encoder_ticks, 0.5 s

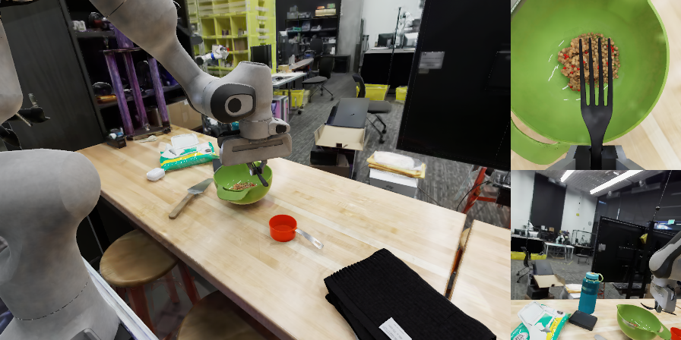R joints 44 13 -51 -135 17 141 -30, 501 -61 136, -1 1 -100, 83 -56 -2, 7. Camera -32 -474 488, 70 55 -46, 60 -80 -4
2551,2195,1473,511,2244,3656,1701,7

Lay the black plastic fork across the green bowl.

2580,2246,1543,568,2266,3652,1841,0
